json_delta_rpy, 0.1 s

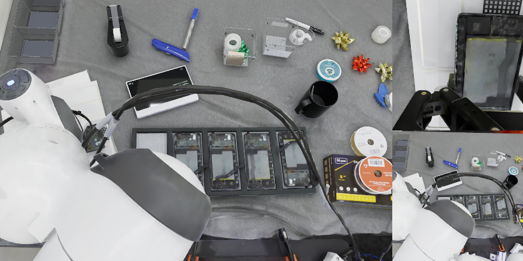R 437 460 27, 1 -2 -100, 96 29 0, 76. Camera 154 182 899, 35 -7 -93, -1 -100 7

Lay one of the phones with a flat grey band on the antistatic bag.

{"arm": {"position": {"x": 0.0, "y": -0.2, "z": -0.3}, "grip": 0.41}}
